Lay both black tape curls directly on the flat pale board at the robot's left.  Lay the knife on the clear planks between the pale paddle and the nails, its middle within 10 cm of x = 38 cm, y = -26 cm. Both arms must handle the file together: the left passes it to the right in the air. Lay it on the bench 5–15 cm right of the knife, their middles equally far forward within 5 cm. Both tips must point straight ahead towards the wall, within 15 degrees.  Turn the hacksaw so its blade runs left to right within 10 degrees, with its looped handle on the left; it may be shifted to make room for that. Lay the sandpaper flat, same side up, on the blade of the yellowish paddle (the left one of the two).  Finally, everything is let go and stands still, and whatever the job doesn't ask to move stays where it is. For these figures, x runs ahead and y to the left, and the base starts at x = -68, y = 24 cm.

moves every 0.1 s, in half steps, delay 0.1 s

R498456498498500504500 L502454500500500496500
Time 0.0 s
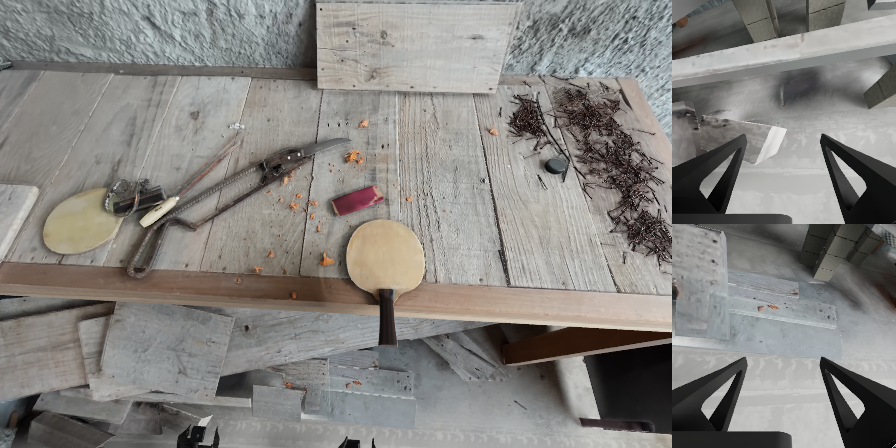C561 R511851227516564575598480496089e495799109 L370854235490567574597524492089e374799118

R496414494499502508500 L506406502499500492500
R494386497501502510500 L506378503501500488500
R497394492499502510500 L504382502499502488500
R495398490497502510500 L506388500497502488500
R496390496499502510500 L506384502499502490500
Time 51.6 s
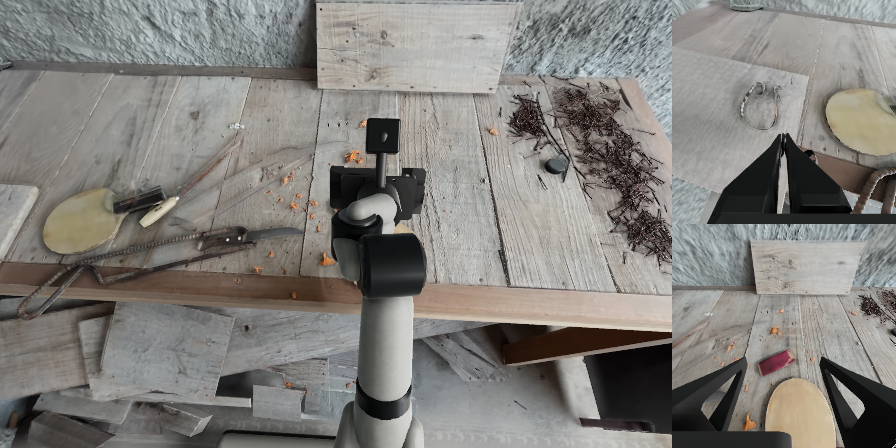C561 R511612335504550587600500495089e506628228 L317637313482560578597499523006e364637211

L463520490500494502495
L459522488500494502495
L473516489
L488518495
L492518496
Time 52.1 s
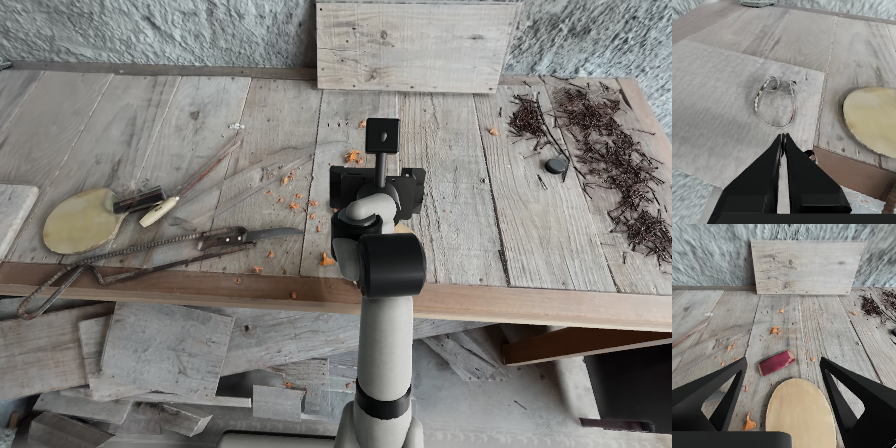C561 R511612335504550587600500495089e506628228 L311640312480559578597499526006e363638210

L492524496
L494524496
L494522496
L494516496
L494518496
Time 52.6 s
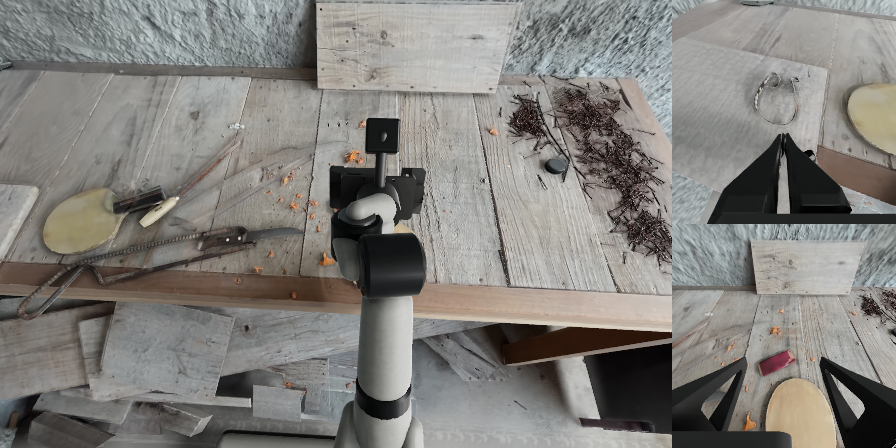C561 R511612335504550587600500495089e506628228 L310644311479559578597500525006e364639209

L496518498
L496518496
L494514496496498500523
L494506496496498500523
L494504498498498502518
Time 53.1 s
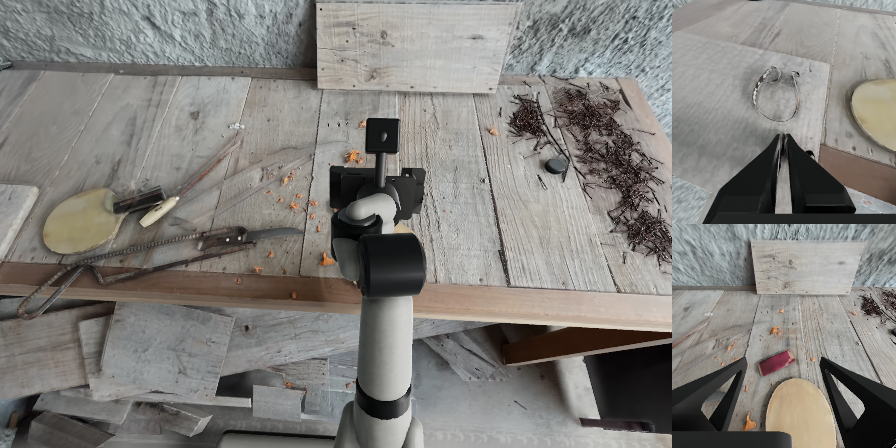C561 R511612335504550587600500495089e506628228 L310647311480559578597499525017e364639208

L494502498
L494502498
hold
hold
hold
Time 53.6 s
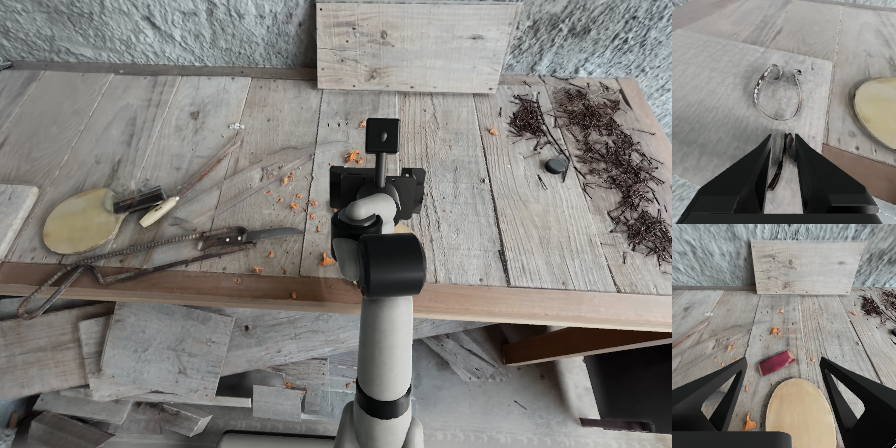C561 R511612335504550587600500495089e506628228 L310647311479560577597500526027e364639208

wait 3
L508454494
L513408487500504500500
L540410498502518500500
L559434511502528502500
L565478511498526498500
L567498511496526498500
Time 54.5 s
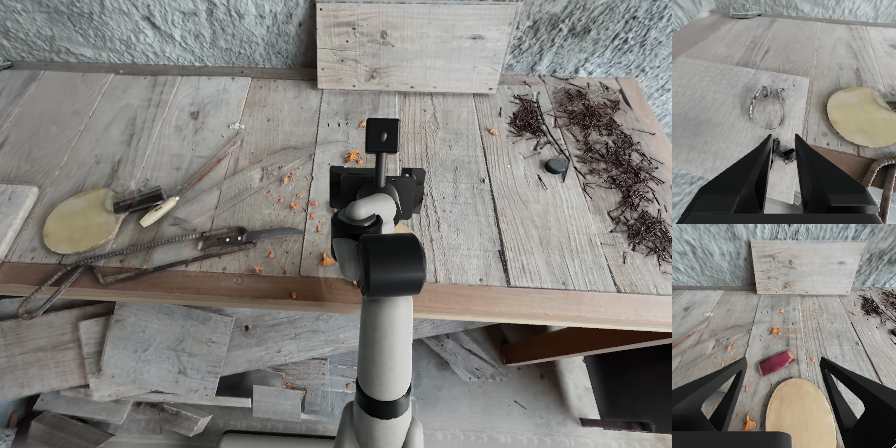C561 R511612335504550587600500495089e506628228 L317633311486559579599502516027e359635208

L571498512498530500500
L565496513500528500500
L563496511498528498500
L571496514498532498500
L565492515500528500500
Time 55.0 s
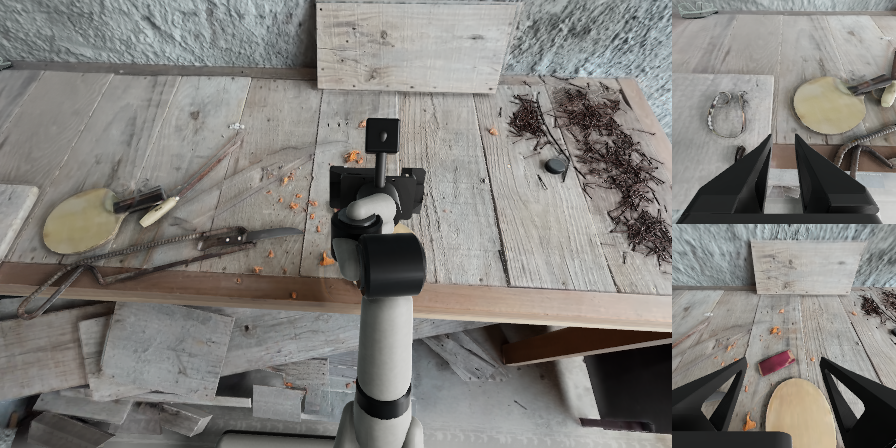C561 R511612335504550587600500495089e506628228 L333634314505561579600501494027e357634206

L563492513500526500500
L573496512498532500500
L567494511498528500500
L563492511500526500500
L573488514500532500500
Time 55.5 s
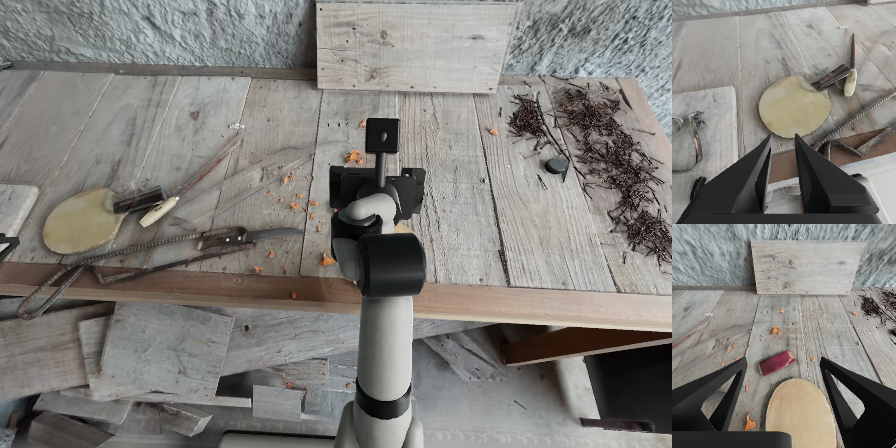C561 R511612335504550587600500495089e506628228 L348635318521563575596501472027e354631206

L567490513500530498500e482472505
L561490511500526500500
L563494511498528502500
L563494509498526500500
L559492509498526500500
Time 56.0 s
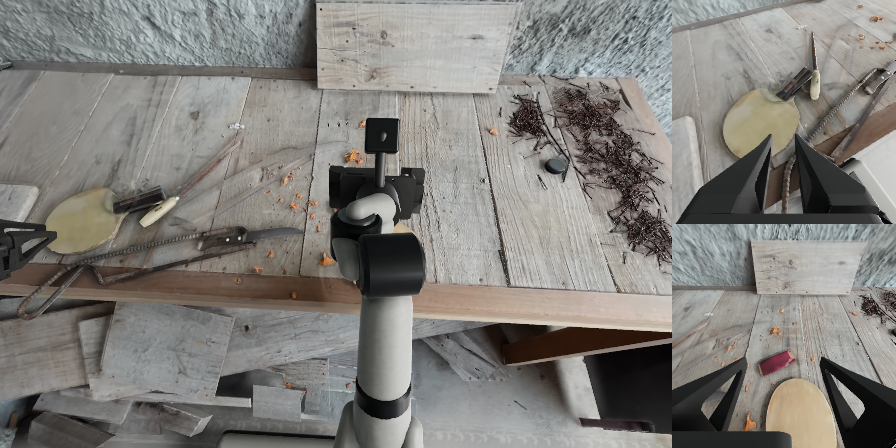C561 R510612335504550587600500495089e506628228 L365635321539564567586501449027e351626208

L567494511498528500500
L562496507498526500500
L558492507500526502505
L563496509498528502505
L560496507498526502500
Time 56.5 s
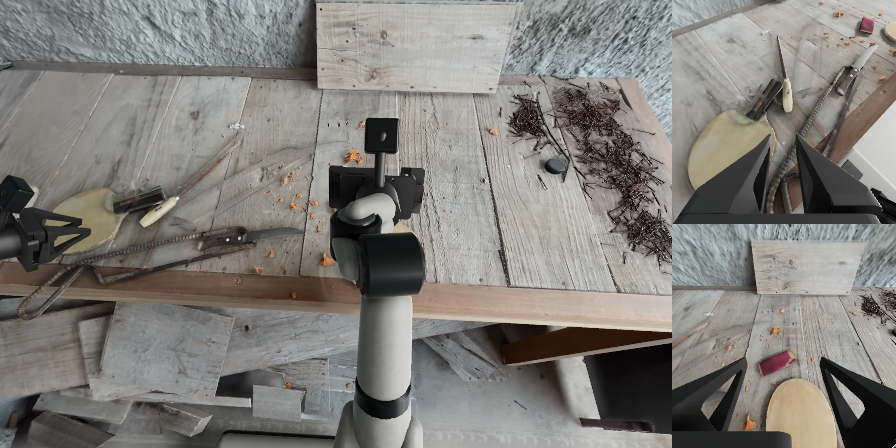C561 R510612335504550587600500495089e506628228 L381636323552565555572501431030e350621212

L558494507500524502500
L566496507498528502500
L564498505498526502500
L562494505500526502500
L568496505500528502500
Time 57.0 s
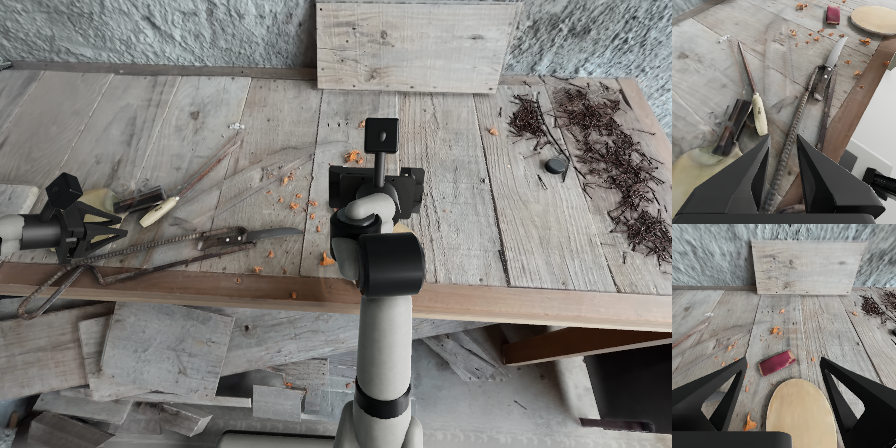C561 R510612335504550587600500495089e506628228 L396638325561567542555501417031e353616219

L570500503498526502500
L570500503498526502500
L572498503498528504500
L570500501498526502500
L572498501498526502500
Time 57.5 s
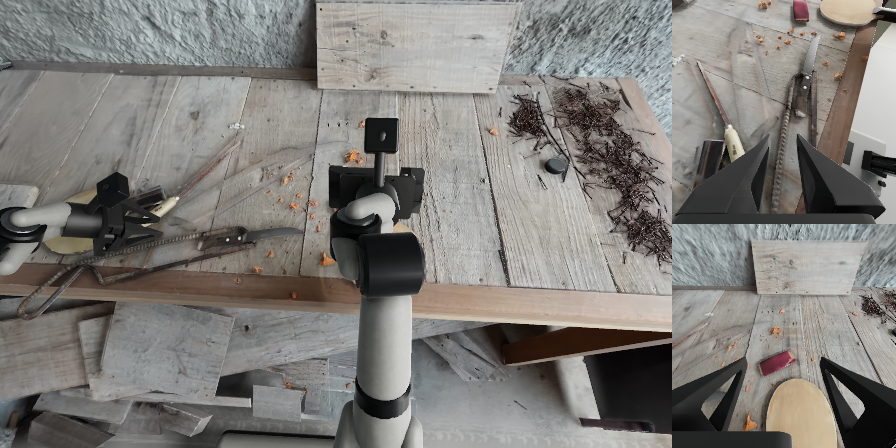C561 R510612335504550587600500495089e506628228 L413641325566570526535501406031e358613226

L570502501498526504500
L570500499498526504500
L546494500500516500500
L534494500500512500500
L532500498498512502500
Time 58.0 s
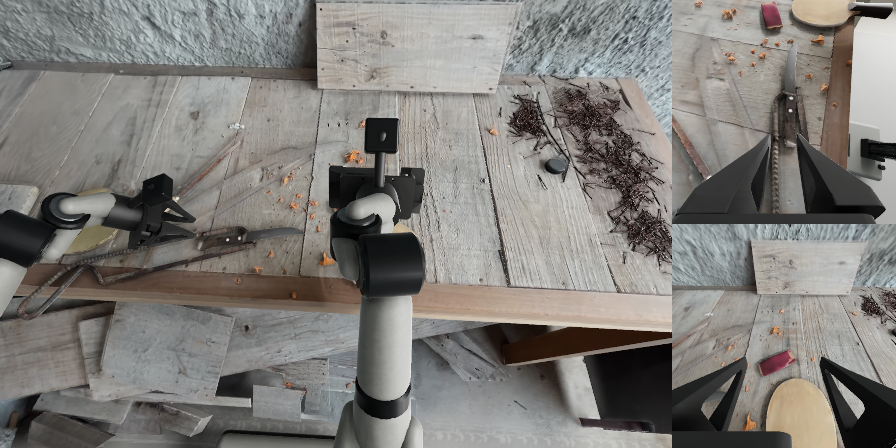C561 R510612335504550587600500495089e506628228 L427643325568572513518501402031e366611233

L536500496496514502500
L534496496498512500500
L524494499500510500500
L520498497500508500500
L518498497498506500500
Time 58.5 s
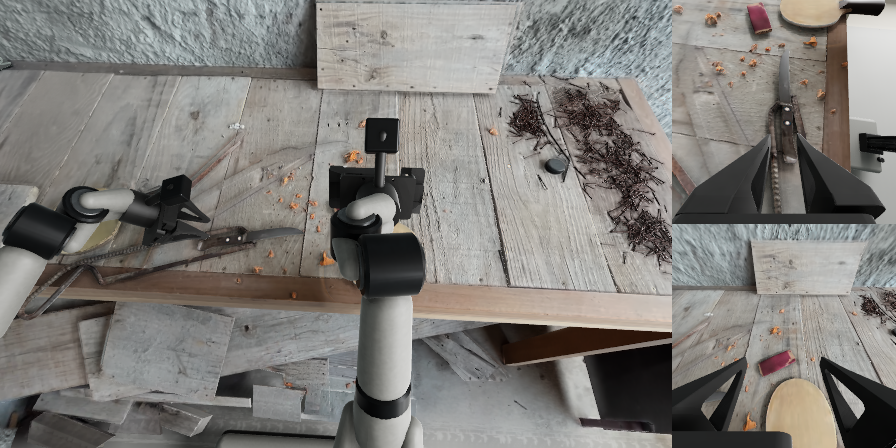C561 R510612335504550587600500495089e506628228 L433644325567573507509501400031e370609236

L518498497498506500500
L518496497498508500500
L514496497498508500500
L510494498
L506494498
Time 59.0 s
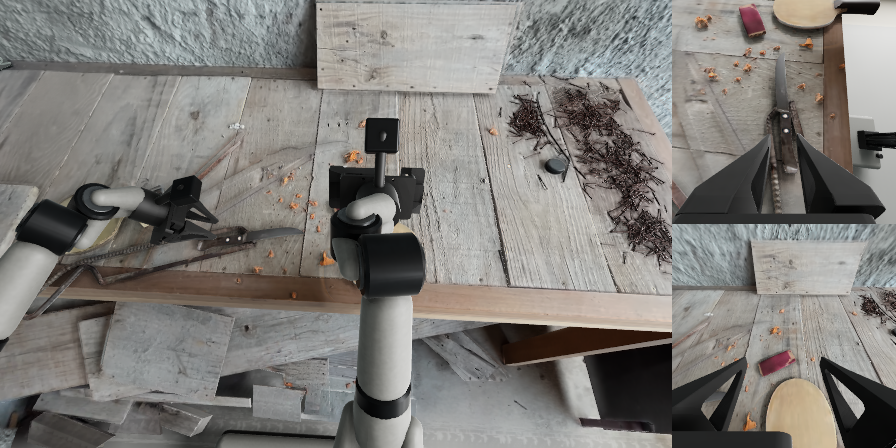C561 R510612335504550587600500495089e506628228 L436645325567574503505500400031e373609238

L502496496
L502496496
L502496496
L502496496
L500496498
hold
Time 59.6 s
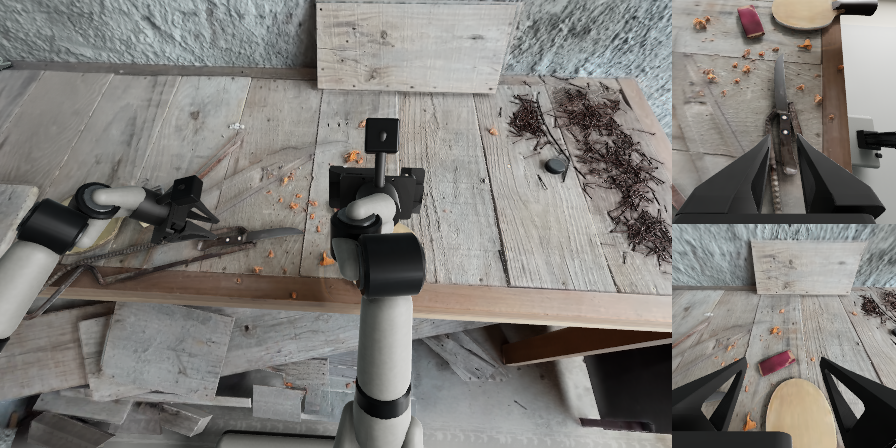C561 R510612335504550587600500495089e506628228 L437644325567574503504500400031e373609238

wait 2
L502504500500498500500
L504510500
L506510500
L508510500502496500500
L508514500
L506514498
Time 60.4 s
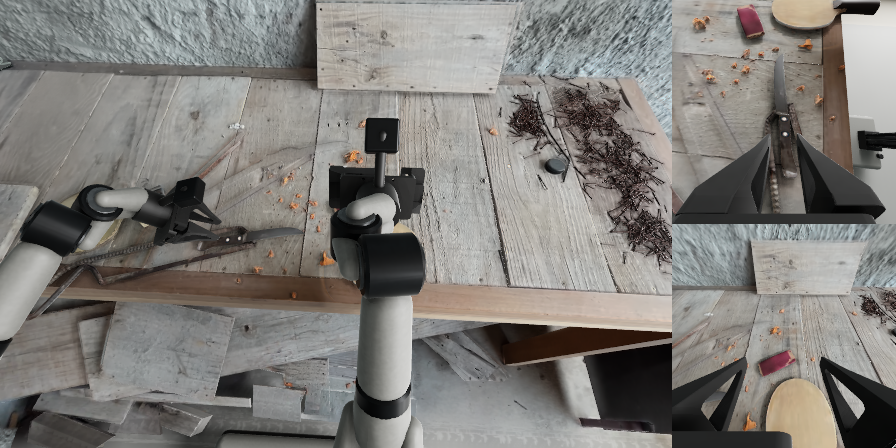C561 R510612335504550587600500495089e506628228 L438645325567574503505500400031e373609238

L504516500500496500500
L506514500500494500500
L506512500
L506512500
L506514502
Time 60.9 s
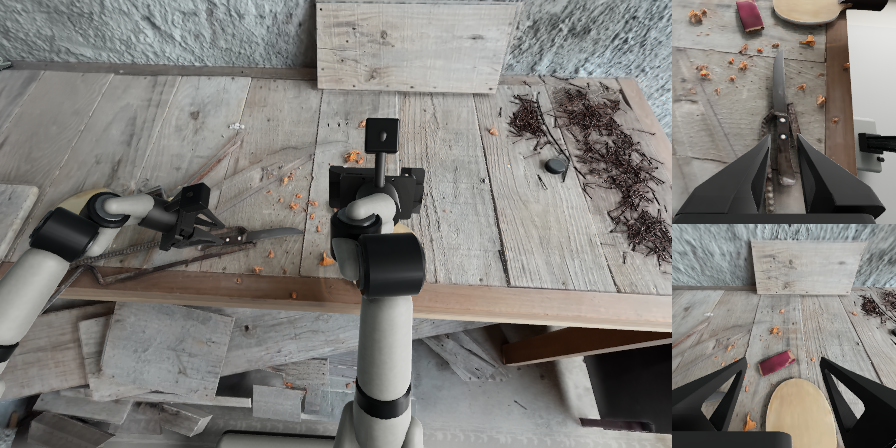C561 R510612335504550587600500495089e506628228 L439648324567574505507500400031e374611237

L506514502502496500500
L504516500
L502518500
L500514500
L500514502
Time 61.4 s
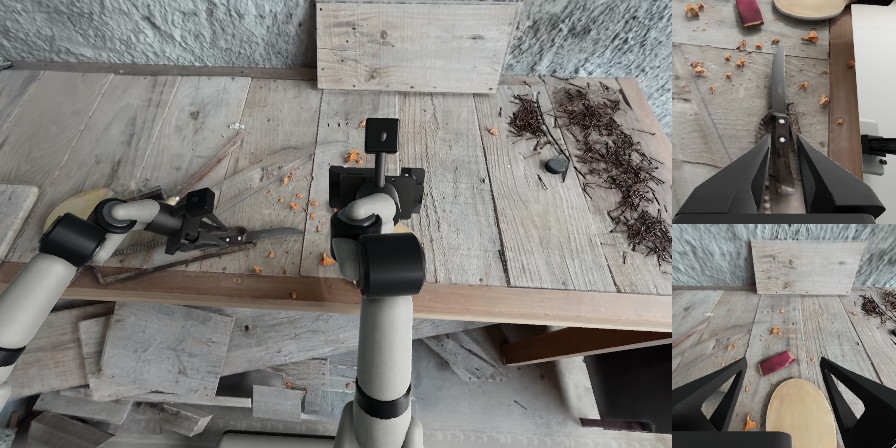C561 R510612335504550587600500495089e506628228 L440651324567574506508500400031e374613237

L500516502
L502516502
L502516502
L502516502
L500516502
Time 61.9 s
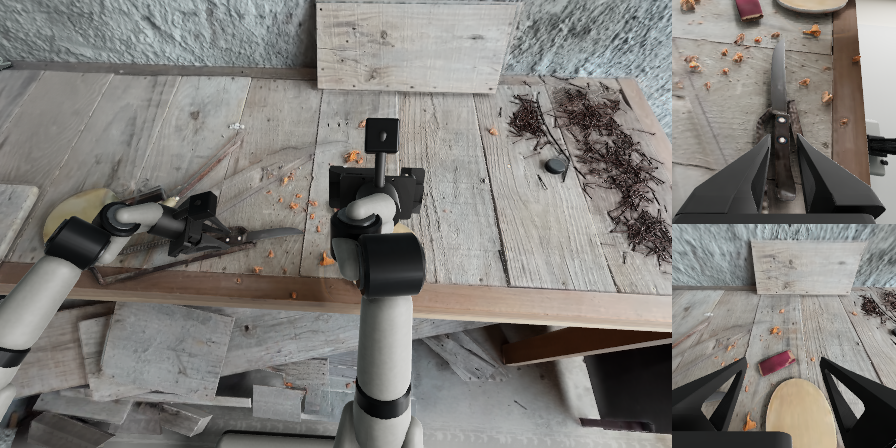C561 R510612335504550587600500495089e506628228 L440654324567574506509500400031e375614236

L500518500
L500520502
L498524500
L500500500500500500500
L500500500
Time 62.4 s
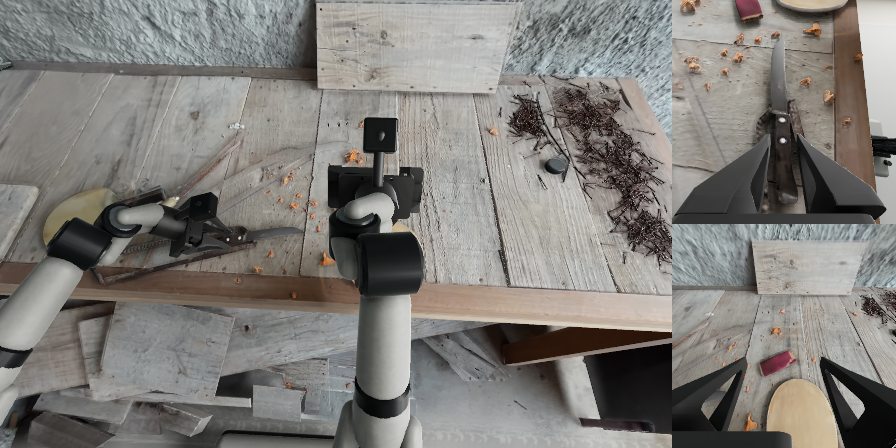C561 R510612335504550587600500495089e506628228 L440655325568573506508502400032e375615236

hold
hold
L500502500500500500475
L500502500500500500475
L500502500500500500487
L500502500500500500487
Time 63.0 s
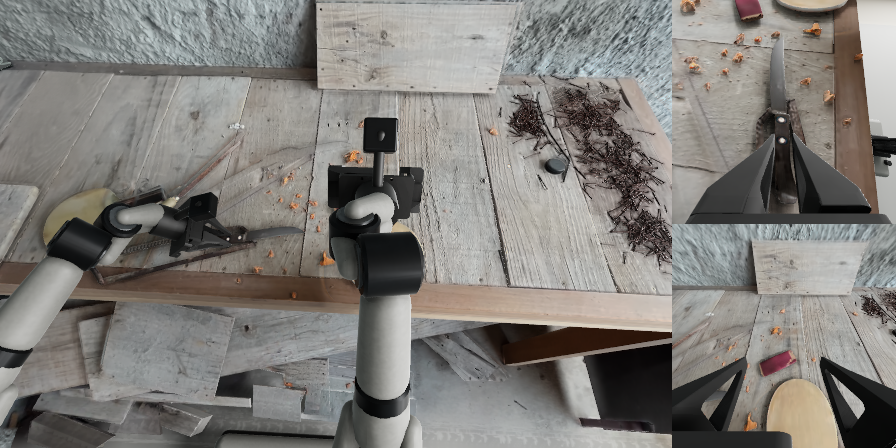C561 R510612335504550587600500495089e506628228 L440655325568573507508502400020e375614236

L500502500500500500487
L492470498
L484440499
L482414497
L476402503
L486434503
L494470502
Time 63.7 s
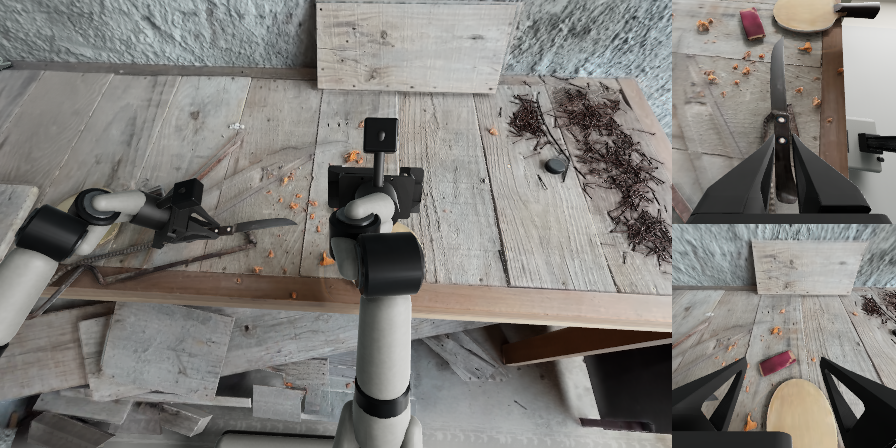C561 R510612335504550587600500495089e506628228 L437642324567574506507502400020e372610236

L500490498
L500492496
L500492496
L500492498
L500494498
